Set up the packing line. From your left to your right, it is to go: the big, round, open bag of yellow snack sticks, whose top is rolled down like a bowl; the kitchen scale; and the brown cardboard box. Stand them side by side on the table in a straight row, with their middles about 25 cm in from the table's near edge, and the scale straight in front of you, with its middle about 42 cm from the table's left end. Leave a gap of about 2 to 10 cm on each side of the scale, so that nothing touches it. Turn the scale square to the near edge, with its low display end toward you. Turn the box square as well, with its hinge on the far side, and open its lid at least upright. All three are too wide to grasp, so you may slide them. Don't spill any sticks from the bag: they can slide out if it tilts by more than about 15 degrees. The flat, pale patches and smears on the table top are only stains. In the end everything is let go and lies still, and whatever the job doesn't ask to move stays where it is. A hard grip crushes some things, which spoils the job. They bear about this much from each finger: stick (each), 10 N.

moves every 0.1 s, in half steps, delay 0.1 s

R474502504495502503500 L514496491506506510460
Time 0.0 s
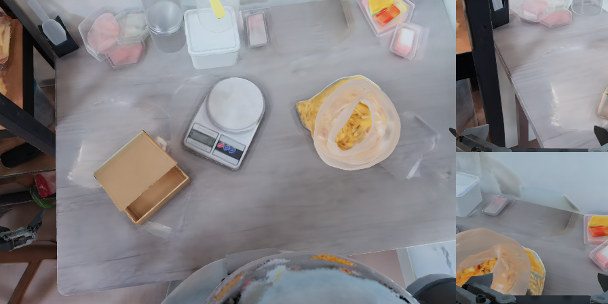C574 R611668319460558571587501549103e628640179 L394708286521558579597500474104e439682164

R449504506491504504500 L528494484512510517460
R401506511486504507500e536422515 L546492472518516527460e560468448
R373508515479506509500e557358530 L557486468523520534460e569452436
R356522507473504508500 L568490463521522534472
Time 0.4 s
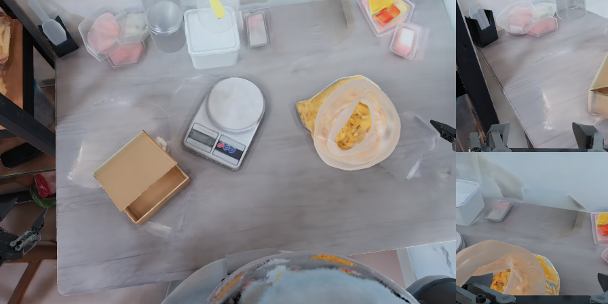C574 R600668322461561569590509543103e632633182 L400706283520552583592519466059e448679159

R355522506473506508500 L568488465523522534484
R353522506473506510500e564438620 L565488468525522535495e570446455
R353526504475504510500 L565488470525520535500e559436452
R358530501473502510500 L573492470521520534500
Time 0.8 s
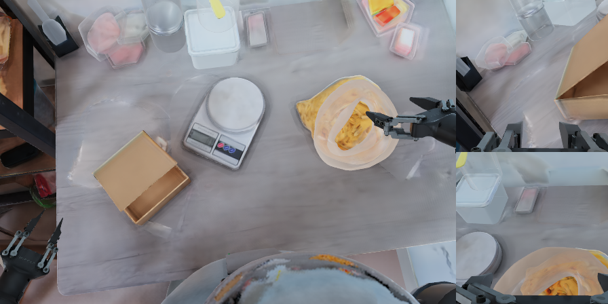C574 R572673325460570559591524533103e645615203 L413704276521541589577549459038e463670150

R359534497471498511500 L576490475521520532500
R361540496470496513500 L582488483523522534500e539432464
R368546495468498513500 L588490484525522535500e479374431
R378550494469498511500 L596492484522522530500
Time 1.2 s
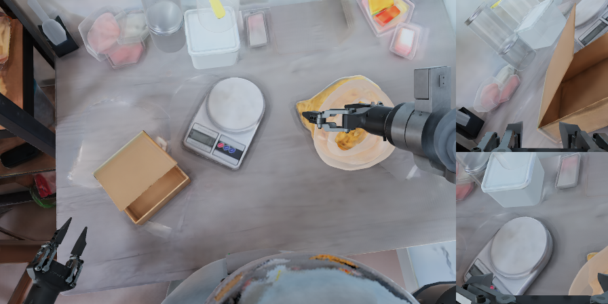C574 R543680325453577544588539526103e651616239 L427702272524532592554574460037e473658143

R384548493471498511500 L596494484520522527500
R418538497478500507500 L583492487515520522500e423396469
R447528500485500505500 L566492489511516515500e458440486
R475514502491500502500e485490536 L530496495505506505500
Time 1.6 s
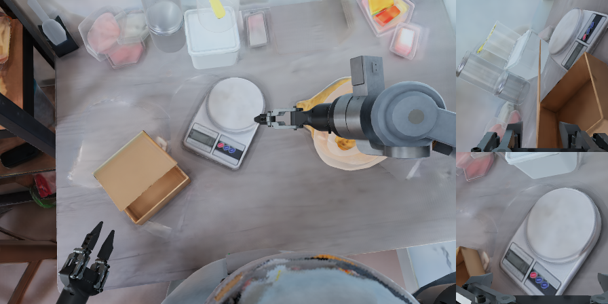C574 R522688324448580529585549519103e645618266 L442701270531526592535587464037e460636134

R494506501e495486513 L506500499
R501498504
hold
hold
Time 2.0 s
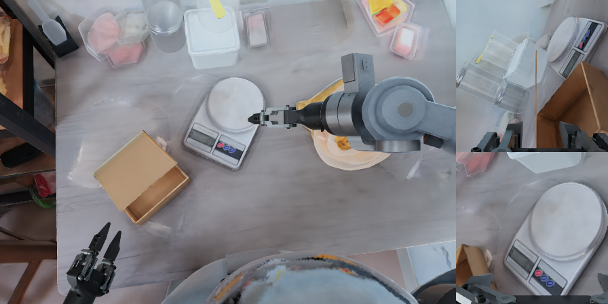C574 R520689324447581527585550518103e643617271 L444700270532525591533588465037e459633133

hold
R493512519499504494500 L501502504
R489524537499508487500 L502502509
R479542563497514477500 L504504517e442486503
R476554585497520470500 L505504524500502500500e421482504
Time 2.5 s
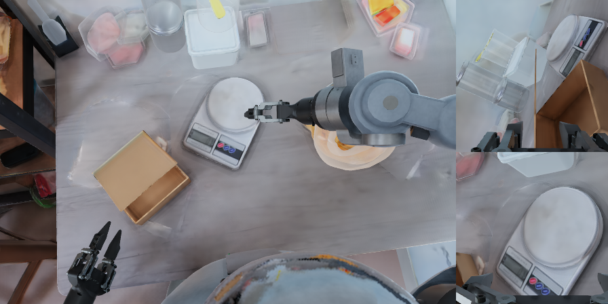C574 R519693329454584528589544513103e638617280 L444701271531525592533588465037e457634134

R469560597498522467500 L511506521
R471566604496524464500 L507504524500504500500
R470566602496522464500 L508504527e436498511
R476566601496524466500 L506504526e429492514
